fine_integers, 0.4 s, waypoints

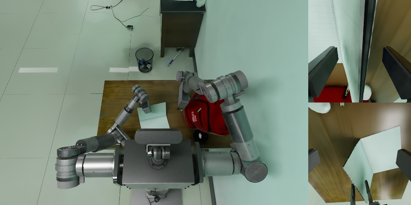R 447 -150 224, 2 17 -99, -99 13 0, 80. L 470 53 118, 9 -21 -97, 97 24 4, 46. Camera -155 16 1344, 48 0 -88, -1 -100 0
44682,-15018,22436,-19855,22595,1712,7957,46966,5280,11847,18083,23054,-1659,4556

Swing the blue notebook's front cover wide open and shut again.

44625,-15030,22471,-19870,22594,1685,8000,50988,6450,8677,18109,23133,-1586,4444
